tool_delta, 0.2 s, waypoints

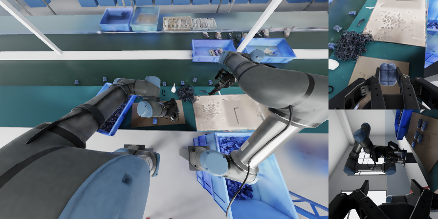R 306 528 341, -84 1 -54, 1 100 0, 87. L 76 625 236, 58 77 26, 27 11 -96, 35. Camera 759, -2 93 37, 100 2 0

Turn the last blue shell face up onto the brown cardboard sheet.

R500502496500500500501 L484501499498492502466
